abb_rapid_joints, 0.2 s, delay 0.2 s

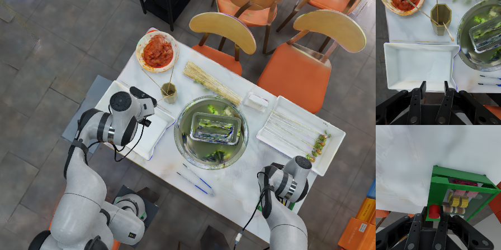R joints 17 18 -15 -124 -2 112 -13, 416 -282 92, -48 -13 -86, 27 -96 -1, 34. L joints 6 -21 14 -140 6 119 15, 400 431 279, -1 0 -100, 0 -100 0, 45. Camera 352 144 1475, 12 8 -99, 52 -85 0
T_ROB_R: MoveAbsJ [17.2,18.2,-14.6,-124.5,-1.8,111.7,-12.8], vmax, fine, tool0;
T_ROB_R: g_MoveTo 33.5;
T_ROB_L: MoveAbsJ [5.7,-20.9,13.6,-139.9,6.4,118.5,15.2], vmax, fine, tool0;
T_ROB_L: g_MoveTo 45.4;

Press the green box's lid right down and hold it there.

T_ROB_R: MoveAbsJ [17.7,19.1,-14.1,-126.2,-3.5,114.7,-13.9], vmax, fine, tool0;
T_ROB_R: g_MoveTo 32.9;
